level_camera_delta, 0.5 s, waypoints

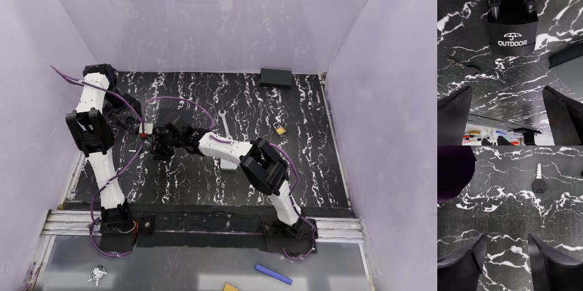R -248 812 390, -87 49 1, 1 0 100, 46. L -374 842 552, 11 99 -8, 67 -1 74, 78. Camera 929, 0 89 46, 100 0 0

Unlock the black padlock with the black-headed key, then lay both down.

done
